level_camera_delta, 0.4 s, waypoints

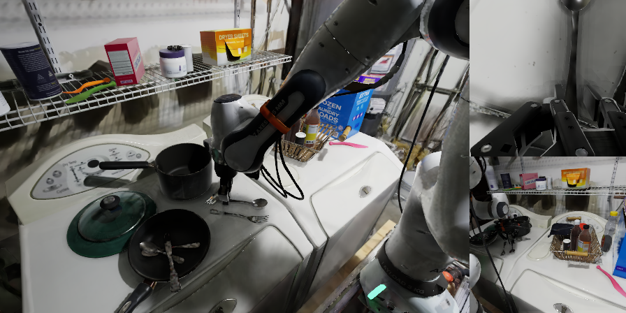R -13 548 532, 0 100 0, -15 0 -99, 28. Camera 557, 1 58 81, 100 -3 0

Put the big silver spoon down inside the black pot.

R500509501500499500501
